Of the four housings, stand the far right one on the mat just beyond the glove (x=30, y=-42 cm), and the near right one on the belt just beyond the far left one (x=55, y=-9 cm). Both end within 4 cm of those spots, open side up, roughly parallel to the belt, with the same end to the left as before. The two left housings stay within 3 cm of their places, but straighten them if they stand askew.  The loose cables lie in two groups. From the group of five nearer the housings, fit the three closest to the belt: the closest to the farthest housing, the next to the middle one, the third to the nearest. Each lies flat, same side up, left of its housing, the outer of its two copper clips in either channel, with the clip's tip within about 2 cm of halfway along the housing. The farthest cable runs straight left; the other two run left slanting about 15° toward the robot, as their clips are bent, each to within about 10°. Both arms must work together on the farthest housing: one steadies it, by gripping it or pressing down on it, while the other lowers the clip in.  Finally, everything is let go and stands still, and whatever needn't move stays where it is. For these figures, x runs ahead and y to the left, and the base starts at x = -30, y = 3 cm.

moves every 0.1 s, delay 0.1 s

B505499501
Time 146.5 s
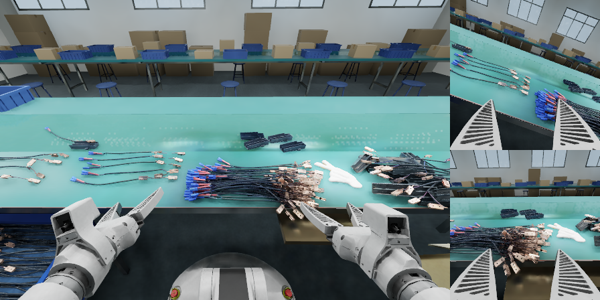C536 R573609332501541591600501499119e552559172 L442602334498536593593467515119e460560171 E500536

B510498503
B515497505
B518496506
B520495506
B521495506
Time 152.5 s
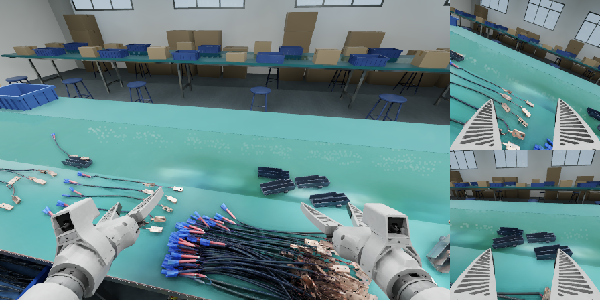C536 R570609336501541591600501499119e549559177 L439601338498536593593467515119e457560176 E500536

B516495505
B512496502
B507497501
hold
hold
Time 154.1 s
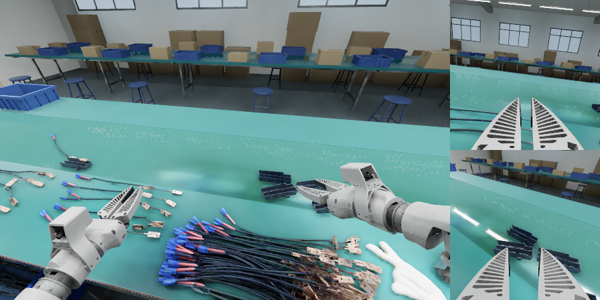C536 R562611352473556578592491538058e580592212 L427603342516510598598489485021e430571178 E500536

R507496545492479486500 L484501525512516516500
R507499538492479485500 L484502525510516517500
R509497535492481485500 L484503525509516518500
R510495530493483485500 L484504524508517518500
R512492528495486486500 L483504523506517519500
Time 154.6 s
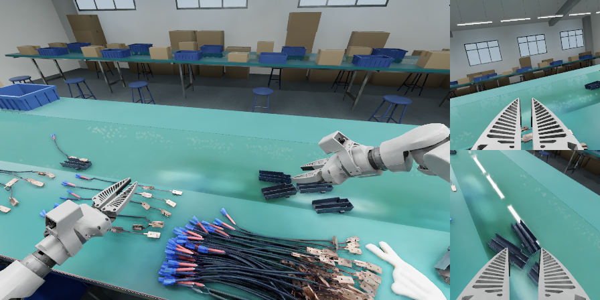C536 R562614368462575554568483571058e612577250 L420606352542502591589520458021e411581199 E500536

R512490525496488487500 L483503522504516520500
R511489522496488487500e510460543 L483504521503515520500
R513486522497489487500 L483505520501515521500
R512484523498490488500 L484506519499515521500e460471548
R509486520497489487500 L484505517498514521500e461463545
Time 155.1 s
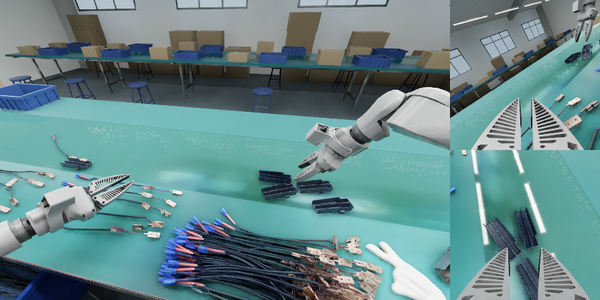C536 R565618373470589534545481587058e618559271 L413612360563517576563547438021e392578223 E500536

R507489516496489487500 L482505515497513522500
R505488514496489487500 L483504514496512522500
R505491511496489487500e491476532 L484505514495512522500
R504494508496490487500e495466528 L486505513494511522500e480455537
R508489510498491487500 L485504513494510522500e482450535
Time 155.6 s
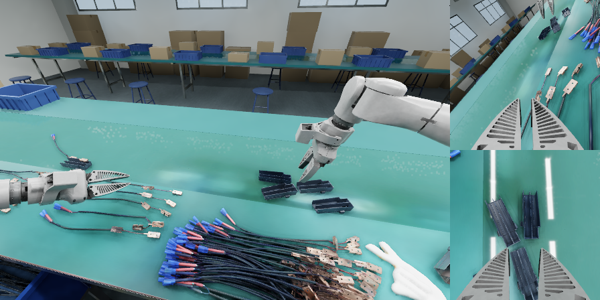C536 R569622374488598518523485596058e614550287 L407618365567547557527557422021e379563243 E500536

R508486510498491486500 L482504511493509522500
R508492505497491485500e490461525 L482503512493509522500
R507490504497491484500 L485502512492508522500
R507492503497490483500 L487500513492507521500e498467528
R508496497496490482500 L490498512494505517500e499471524
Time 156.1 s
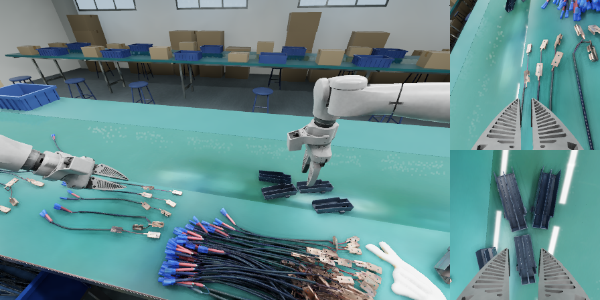C536 R575624372513599507503492600058e609535298 L401626367552578536492546412021e375546258 E500536

R509497495496491482500 L486493513497504515500
R505496497498494487500 L492494509498503510500
R502495500499496492500 L497495508499502506500
R502496500500498496500e492487506 L499497505499500503500e500490506
R501496501e496490503 L500498503e499490503
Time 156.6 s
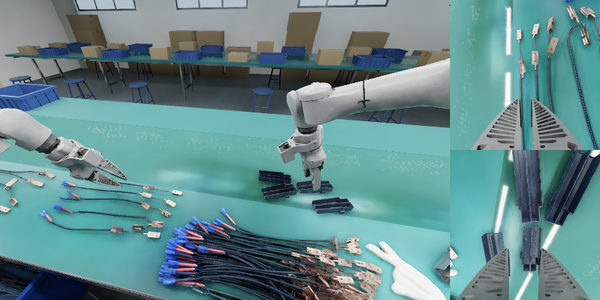C536 R578625368534594504490500599058e601525307 L398627369538588527479537409021e375540265 E500536

R500495505 L498493505
R500497503 L500495504
L502497503
L502498502
L501498501
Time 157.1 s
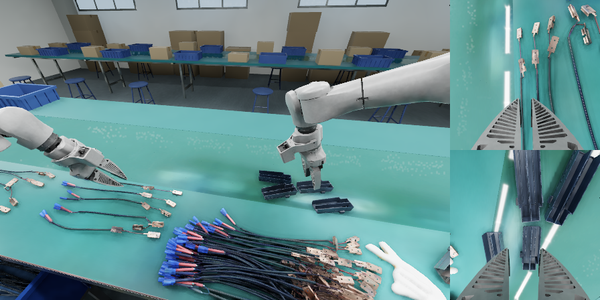C536 R578624369535594504489499599058e601523308 L397626370537589527479537409021e375538266 E500536

hold
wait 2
R502501504
R503501508500501500500
R503502509
R502503508499501500500e492490506
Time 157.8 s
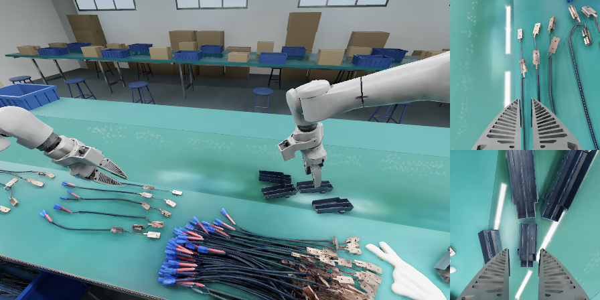C536 R579624371535594505491498600058e600522308 L397626370537589528479537409021e375537266 E500536

R500503505e493490505
R498496508
R497498503
R498499501
R498499501
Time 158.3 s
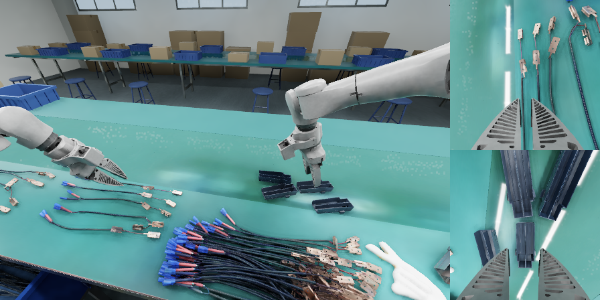C536 R580625372535593503492499600058e598520310 L397626370537589528479537409021e375537266 E500536

R498499501
R501506501
R503512502500499501500
R506521501
R508526500e499503501
R507522500e497498502
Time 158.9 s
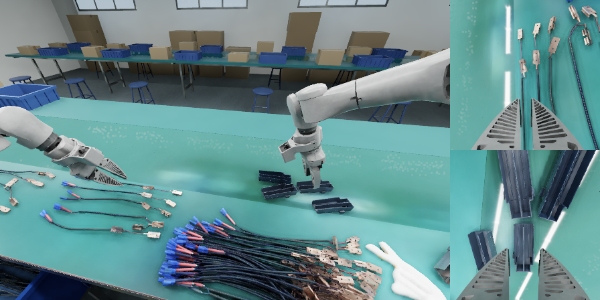C536 R581630373534594504491499600058e598522309 L397626370537589528479537409021e375537266 E500536

R505512502
R502505503
R502504499
R501503497
R501503497
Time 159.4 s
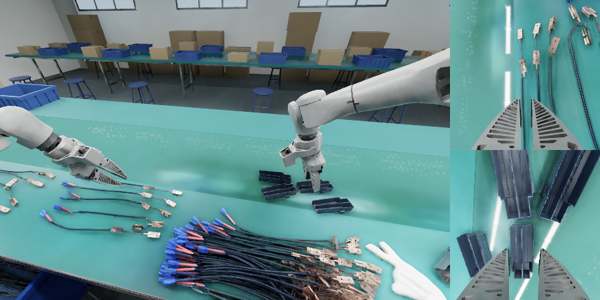C536 R583634374534594504491499600058e597522310 L397626370537589528479537409021e375537266 E500536

R501503497
R501502498
hold
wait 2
R500500499500499500481
R500500500500499500481
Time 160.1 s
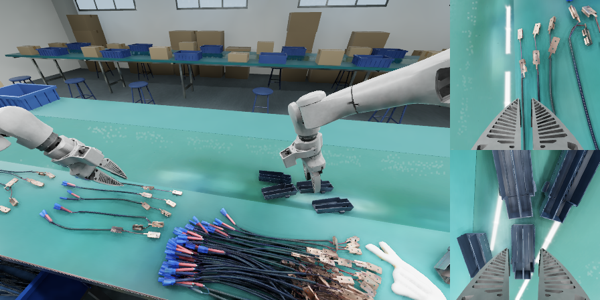C536 R583635374534594504491499600053e597522310 L397626370537589528479537409021e375537266 E500536

R500499501501500500491
R500499501501500500495
R500494501500500500495e497487502
R500489501e496482502
R501476501501500499506
